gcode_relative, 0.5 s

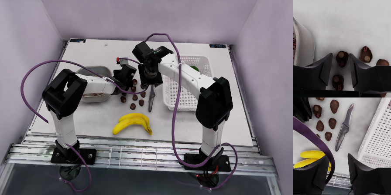R 316 -36 150, 39 10 -92, 26 -97 1, 42. L 419 118 35, 80 17 -58, 18 -98 -3, 42. Camera -164 -49 821, 52 3 -85, 5 -100 -1

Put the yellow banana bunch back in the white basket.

T1 G91 G1 X-9.7 Y6.3 Z-1.8 A-0.2 B1.4 C5.9 S82.0
T2 G91 G1 X-14.9 Y22.6 Z60.4 A0.3 B-2.9 C-2.2 S43.3
